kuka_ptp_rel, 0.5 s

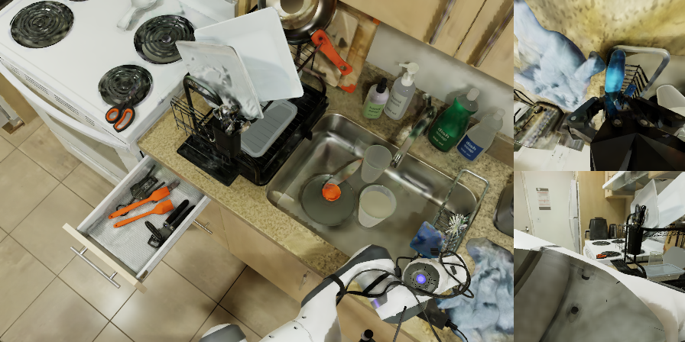R joints -68 73 8 -38 -8 139 -30, 391 -835 27, 21 -43 -88, 56 79 -26, 23. Camera 112 -353 1273, 44 1 -90, -1 -100 -1

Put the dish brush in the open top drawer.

PTP_REL {A1 6.81, A2 -22.77, A3 -5.36, A4 -33.35, A5 -3.77, A6 11.19, A7 16.41}
GRIP(0.2)
